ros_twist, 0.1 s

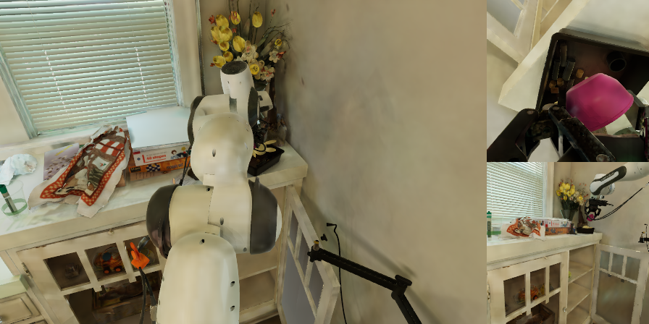R 637 -555 139, 23 -34 -91, 90 44 7, 60. Camera -123 -2 718, 67 -46 -58, -57 -82 0

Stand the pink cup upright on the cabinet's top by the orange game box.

twist: {linear: {x: -0.001, y: 0.000, z: -0.005}, angular: {x: 0.00, y: 0.00, z: 0.00}}
gripper: {position: 0.020}
